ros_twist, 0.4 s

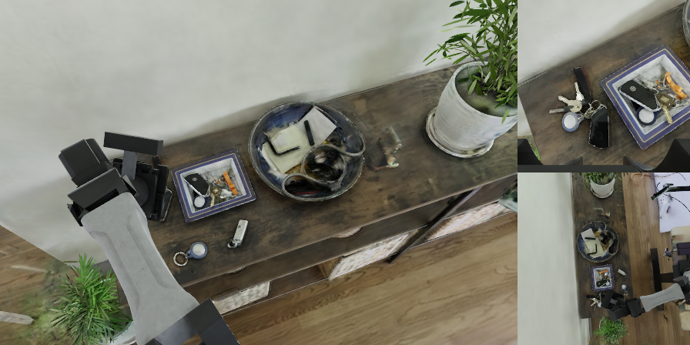R 509 116 101, 54 -26 -80, -48 -88 -4, 47. Camera 152 3 757, 47 -16 -87, -32 -95 0

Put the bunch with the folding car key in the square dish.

twist: {linear: {x: -0.001, y: 0.018, z: -0.003}, angular: {x: 0.00, y: 0.01, z: -0.03}}
gripper: {position: 0.047}
